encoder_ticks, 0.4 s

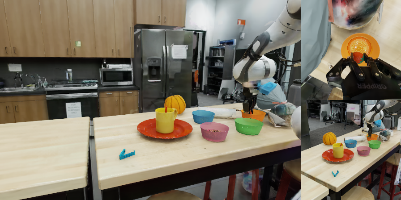R joints -35 4 -6 -129 -9 140 -42, 411 -382 34, 1 -17 -99, -12 98 -17, 44. Camera -53 635 337, 79 -57 -22, -59 -81 -1
1649,2091,1981,581,1950,3636,1575,44

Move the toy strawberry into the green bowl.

1674,1934,1993,515,1969,3523,1638,3
